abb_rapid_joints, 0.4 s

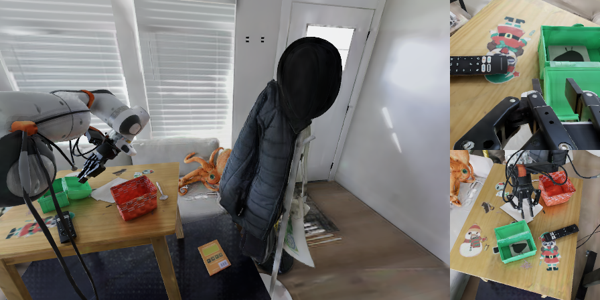R joints -6 38 4 -65 34 70 45, 595 127 100, -49 58 -65, 72 69 8, 32. Camera 15 -434 478, 92 2 -39, 3 -100 1
MoveAbsJ [-6.0,38.0,3.6,-65.1,33.5,69.7,44.7], vmax, fine, tool0;
g_MoveTo 32.2;

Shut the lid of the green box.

MoveAbsJ [-6.8,42.4,4.2,-64.8,35.8,69.0,43.0], vmax, fine, tool0;
g_MoveTo 31.7;
